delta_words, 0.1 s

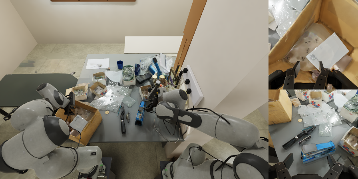R 105 848 537, -51 79 33, 55 1 83, 88. L -507 927 522, 17 98 6, 27 1 -96, 52. Camera 1127, 0 77 63, 100 0 0

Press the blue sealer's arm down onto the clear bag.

R tipaway 0 open 1 L up 47 near 3 tipnear 1 open 13
